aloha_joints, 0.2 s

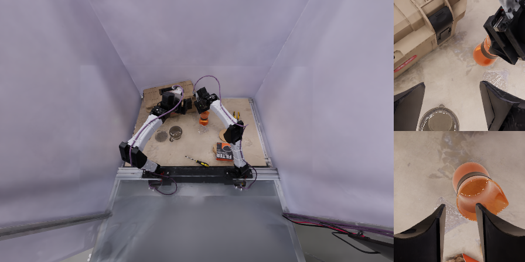R joints 32 131 135 -62 4 0, 454 -28 170, 47 24 -85, 51 -86 4, 37. L joints -25 86 85 -29 2 -5, 398 114 284, 77 -39 -51, -40 -91 9, 69. Camera -162 16 961, 48 -1 -88, 0 -100 1
[-0.431, 1.500, 1.486, -0.511, 0.033, -0.092, 0.79, 0.563, 2.278, 2.348, -1.076, 0.062, -0.002, 0.43]

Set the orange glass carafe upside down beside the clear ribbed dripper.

[-0.424, 1.476, 1.462, -0.484, 0.052, -0.078, 0.80, 0.575, 2.299, 2.379, -1.107, 0.080, -0.005, 0.43]
